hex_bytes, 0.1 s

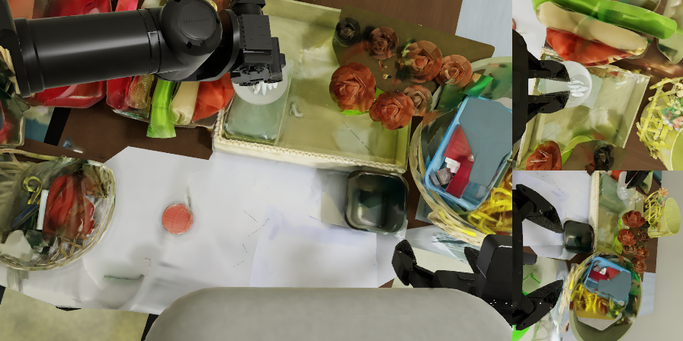R 284 772 36, 6 81 58, 99 1 -11, 92. L 10 827 335, 8 98 17, 99 -10 9, 18. Camera 955, 0 98 20, 100 0 0

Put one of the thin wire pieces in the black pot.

8008008008008008000007FF8076DF800800800CE7
